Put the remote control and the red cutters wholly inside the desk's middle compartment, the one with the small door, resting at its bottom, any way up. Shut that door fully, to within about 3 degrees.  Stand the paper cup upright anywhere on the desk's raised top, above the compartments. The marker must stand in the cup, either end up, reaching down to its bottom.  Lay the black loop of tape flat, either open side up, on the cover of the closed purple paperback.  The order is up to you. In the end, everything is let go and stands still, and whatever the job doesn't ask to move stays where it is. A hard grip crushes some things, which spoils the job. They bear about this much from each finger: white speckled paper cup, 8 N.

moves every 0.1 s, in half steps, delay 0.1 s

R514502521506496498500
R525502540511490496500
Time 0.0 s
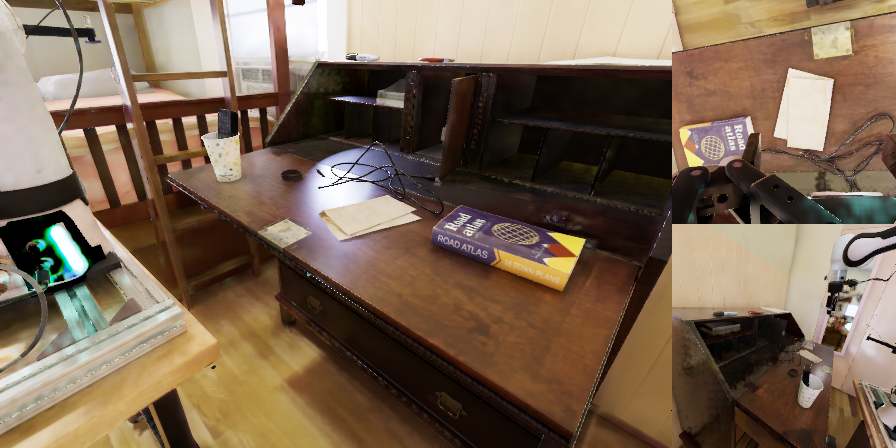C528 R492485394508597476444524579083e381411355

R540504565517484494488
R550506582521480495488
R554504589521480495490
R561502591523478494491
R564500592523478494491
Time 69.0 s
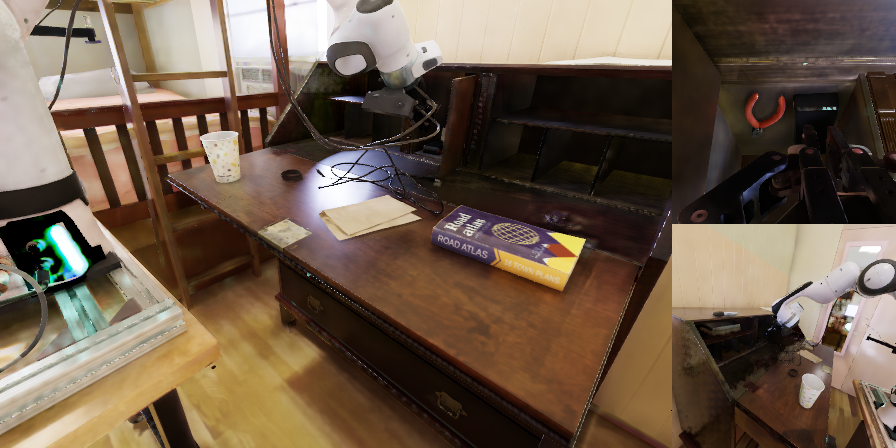C528 R558547475547575546431498572009e440445405

R472492474
R478500478
R483500481
R486498484
R487496488
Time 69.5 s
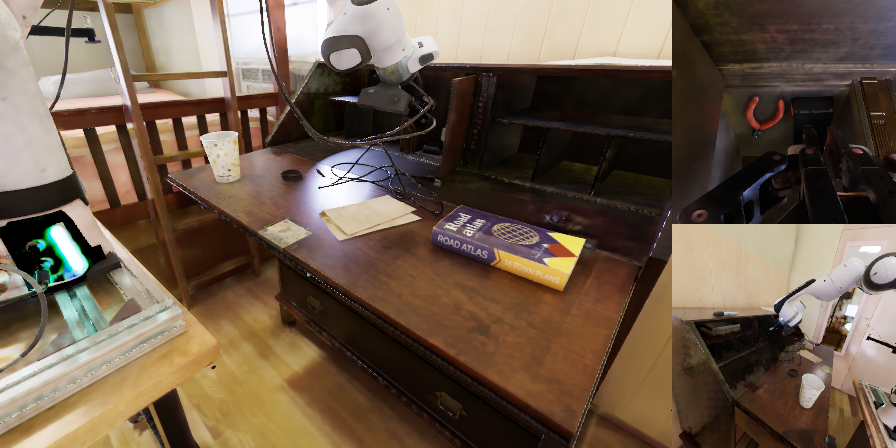C528 R555546472546576545431499572009e438442403

R490494491
R495496493
R499498496
hold
hold
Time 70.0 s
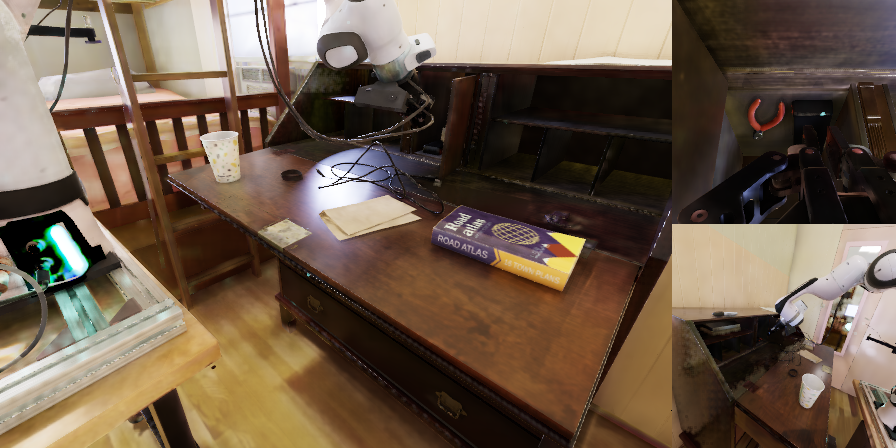C528 R554544471546577545430500572009e436439401

R503502503
R503502503
R503502503
R503502503
R503502503
R503502503
R503502503
R503502503
R503502503
R503502503
R503502503
R503502503
R503502503
R497488484499498503500
R489474468497498503500
R475450435493496509500
R455428408490494514500
R434408385488492519490
R418398374486492522490
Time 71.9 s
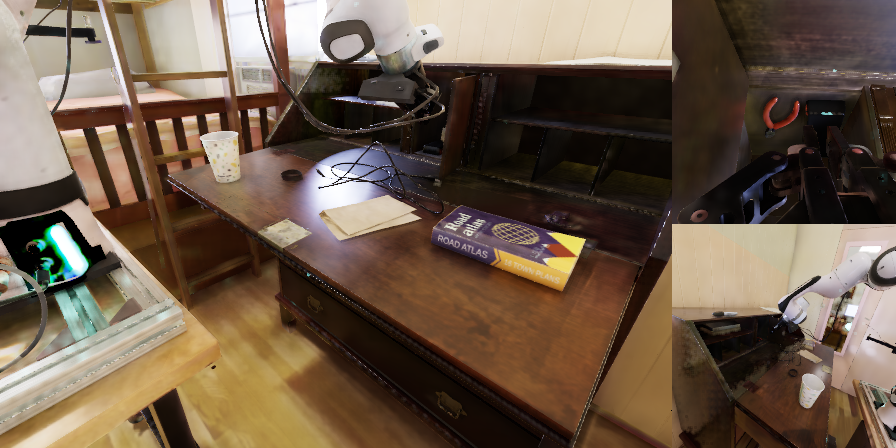C528 R555538461544580541428504569007e433435398

R420424405492496520493
R417428402492496520500
R419432397490494520500
R446444394490490520500
R472450395491488518500
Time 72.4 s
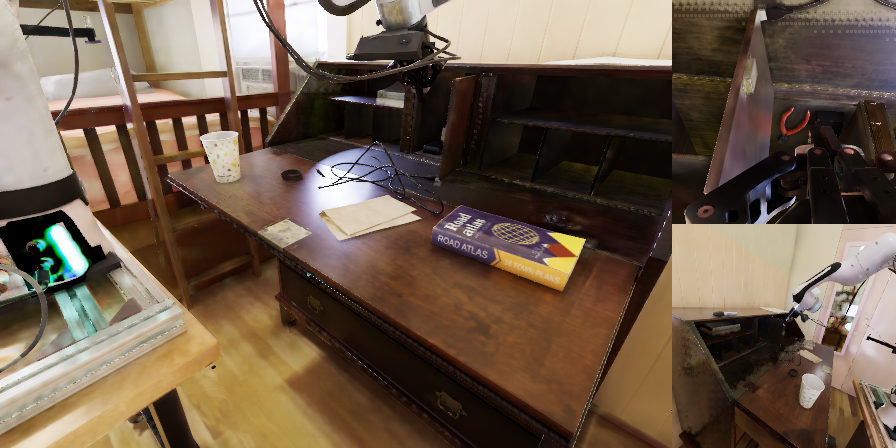C528 R548524443536586536424504565000e424424388

R495460400495488515500
R497476431496490512500
R519486445497488510500
R539492455496484508500
R559494452496482508500
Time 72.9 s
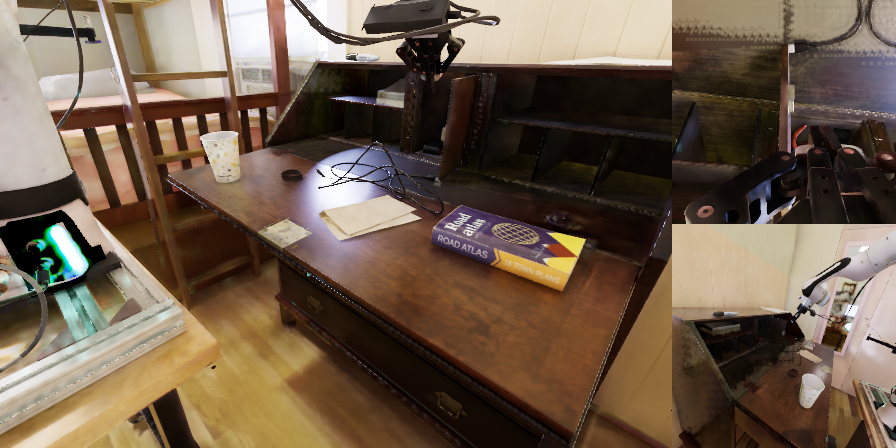C528 R550519430529589535421502562000e423421383

R554500462496486508500
R567508481496486508500
R577512503496486506500
R579512513498486505500
R575512539499488504500
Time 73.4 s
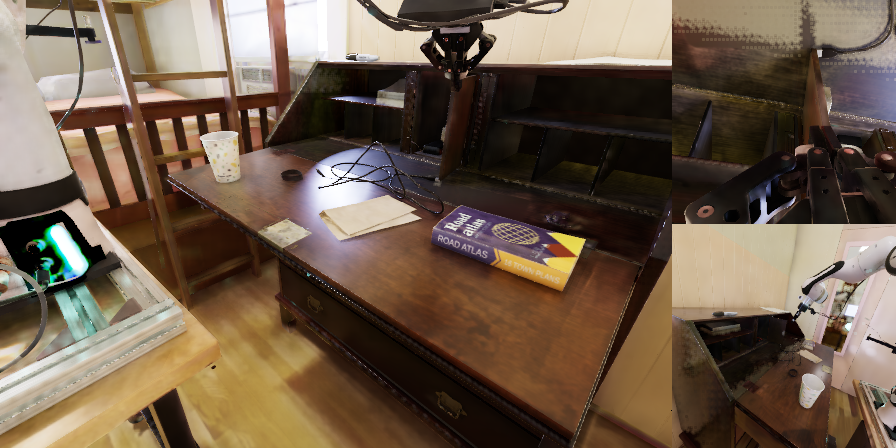C528 R560518424524591534417502555000e431426384

R568510561501492504500
R548504557503494503500
R519500566506500504500
R493498570508504504500
R466494573510508503500
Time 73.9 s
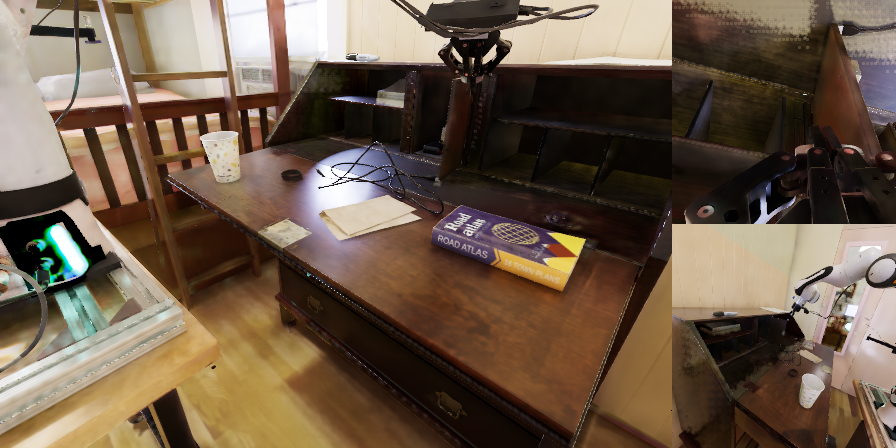C528 R569521433523591534414503551000e439435389

R447492574511510500500
R438492572512514498500
R426494568514516497500
R423494569516516497500
R421492572518516496500
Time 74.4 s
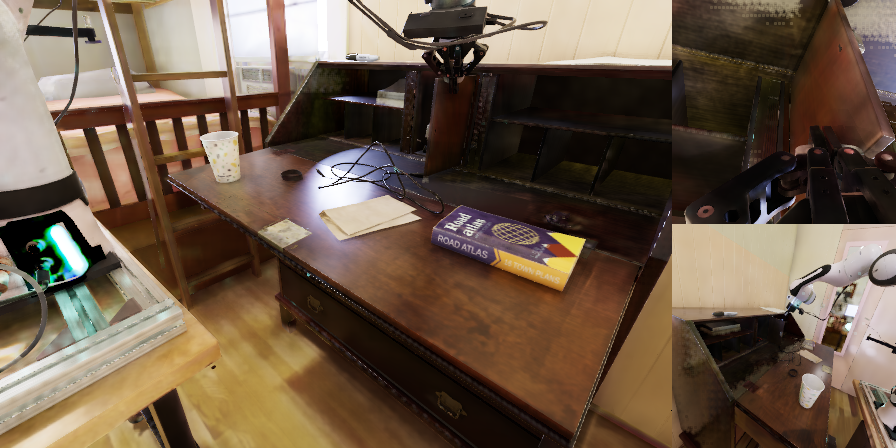C528 R563522448527589536417503556000e435433394

R431494575516516497500
R440494576516518497500
R455496577516518497500
R466498578516518497500e482494510
R480500577513518495500
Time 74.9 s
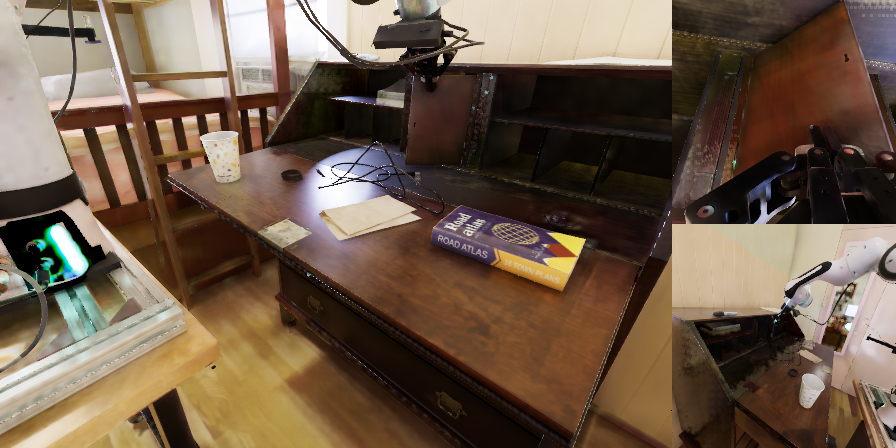C528 R556522465534585540422502562000e430432397

R495504576513518495500
R510508571511516494500
R524512568509516495500
R531510557507514495500
R533506546507512495500
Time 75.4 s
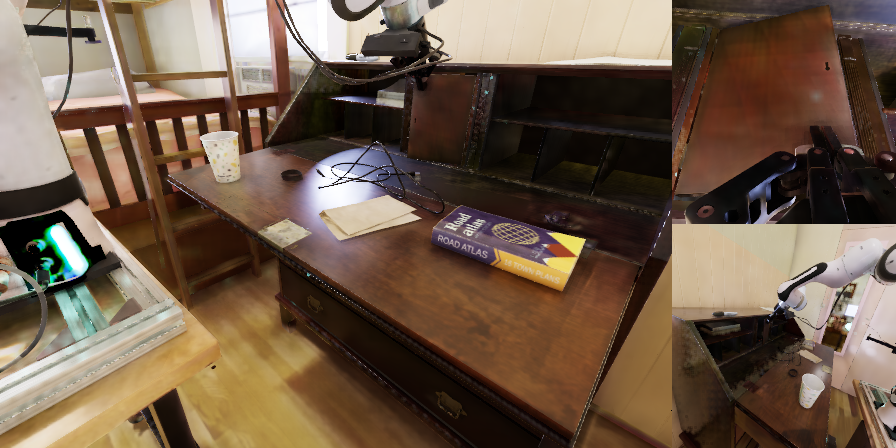C528 R555522477540581543426501568000e430434401

R533504535505508496500
R533502529505508496500
R533500527504508499500
R531500527504508499500
R524500521504506499500
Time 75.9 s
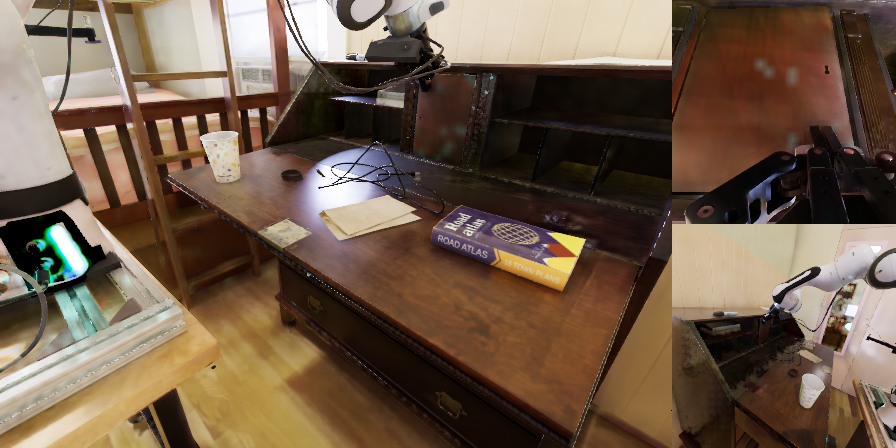C528 R559524483543579543429500570000e433439405

R517500513
R513498506
R513496506
R504484501
R495472493
R483454481
R469436471
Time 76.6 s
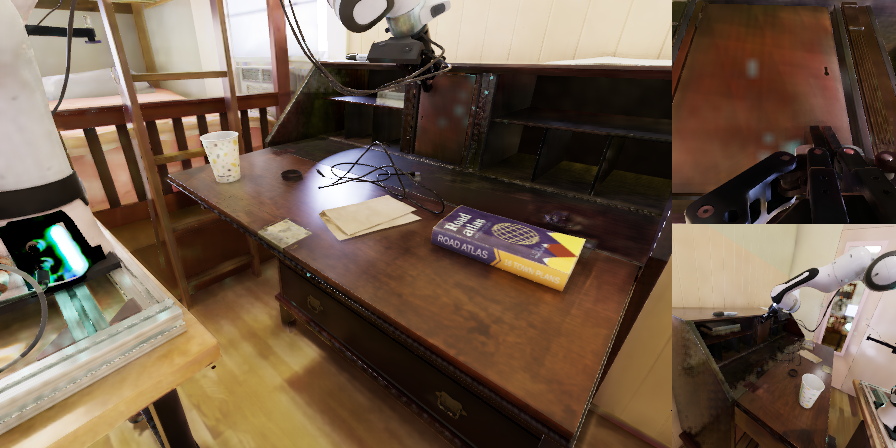C528 R561524485543579543429500571000e434440406

R460430465
R450436460
R454460465
R460480470
R469494477498504505500
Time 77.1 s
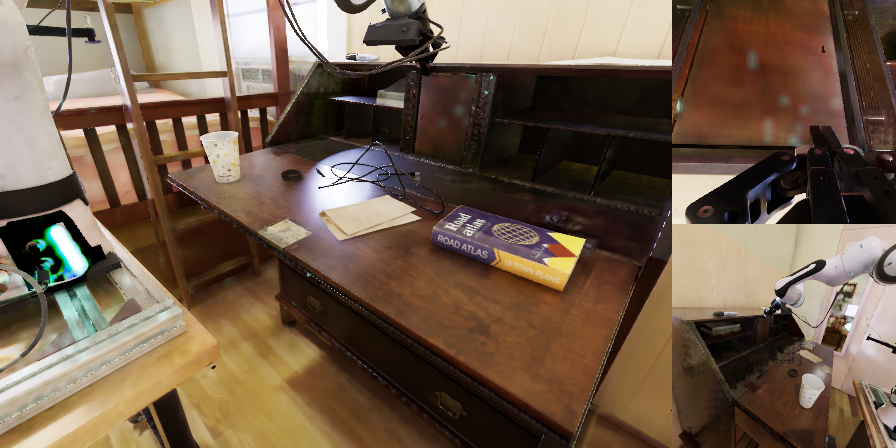C528 R558513482545577544429501571000e429434403

R474500480
R479500482
R480498484
R483494487
R488494489
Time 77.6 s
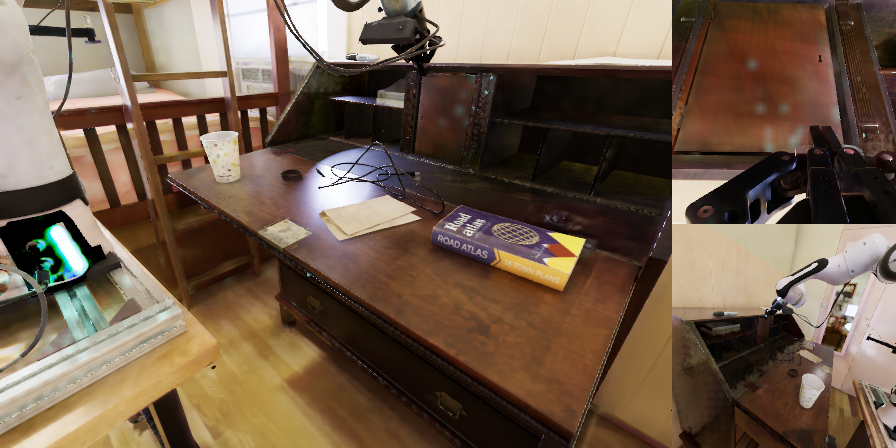C528 R556514480545579543430501572000e428433402

R492494494
R497498497
hold
R501504504
R503504503
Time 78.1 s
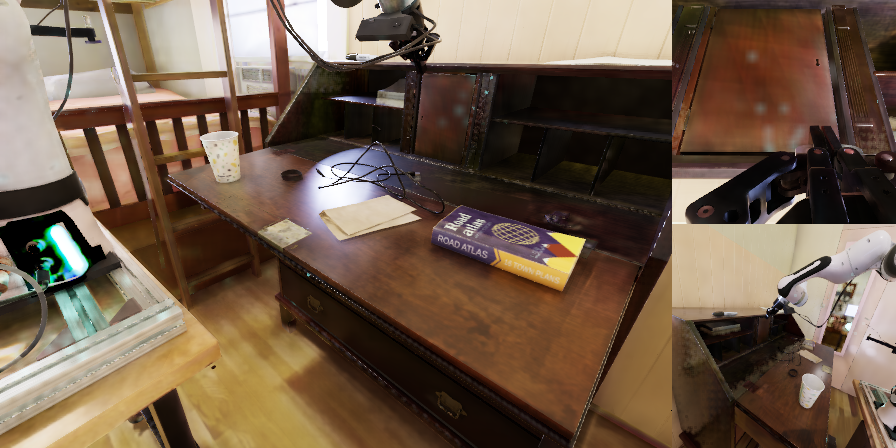C528 R554513479544579543431500572000e426431401

R503502503
R503502503
R503502503
R503502503
R503502503
R503502503
R503502503
R503502503
R503502503
R503502503
R505500502
R505498502
R503498503
hold
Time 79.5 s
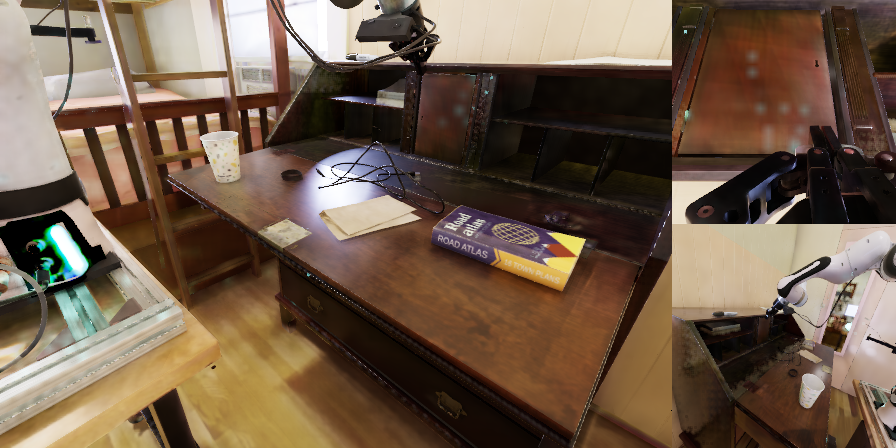C528 R554513479544579543431500572000e427431401

hold
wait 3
R491488505502492499500
R482474510504484499500
R465452521508470497500
R447430529512458498500
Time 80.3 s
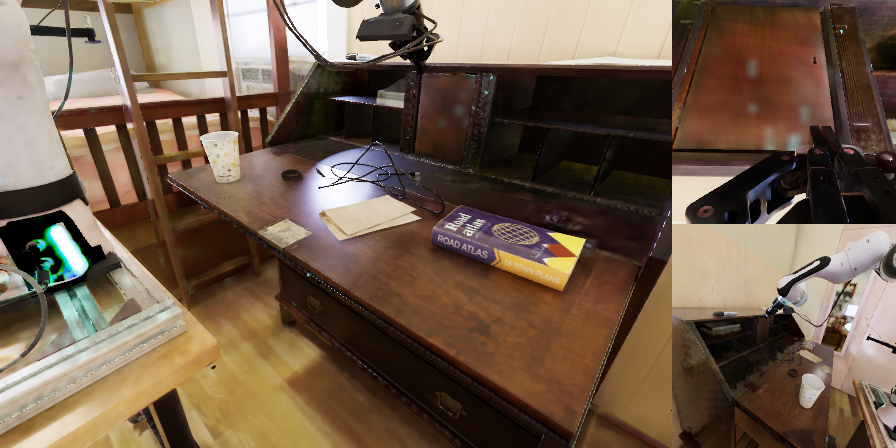C528 R554513481543579544428501570000e427431400

R434412536514450497500
R424402537514446497500
R426410549516444497514
R428426559516442497506
R439450574515444495515
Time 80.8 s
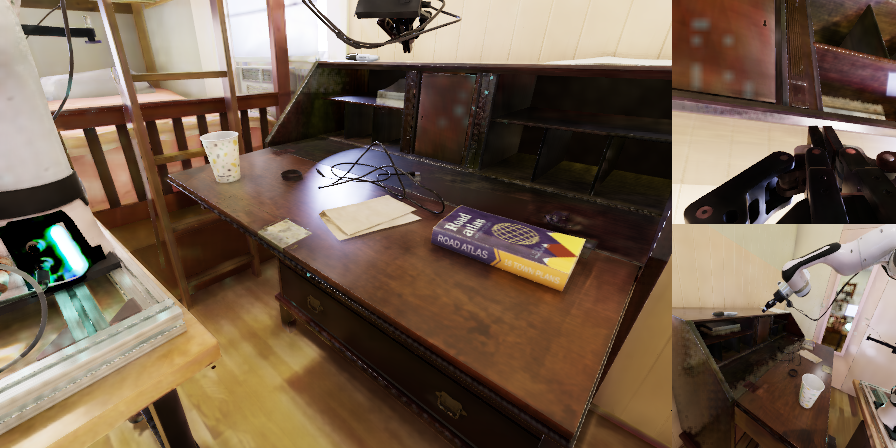C528 R544499488528575559411497546006e426427395

R451470585515446495507
R468484573513460495509
R477492580513460495512
R482496587513458495512
R487494577513464495512
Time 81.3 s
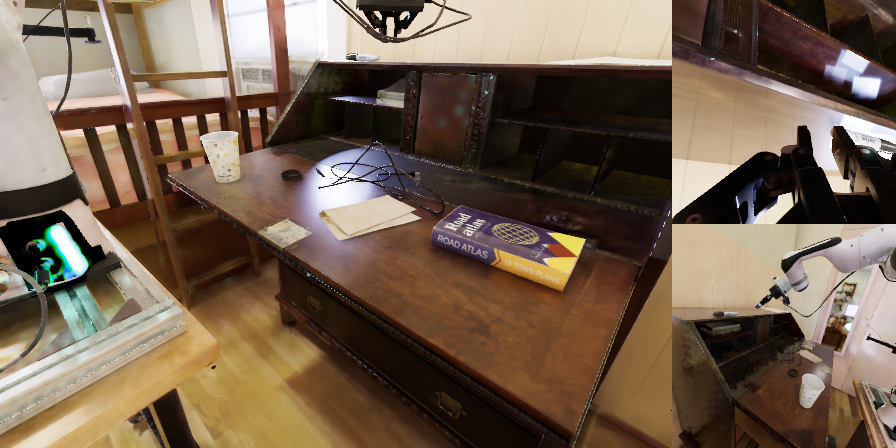C528 R534495502508571570401496516023e429430395

R489492582515462495517
R487492585515462495511
R489490578515466495509
R492488575515468495516
R496488567513470495516
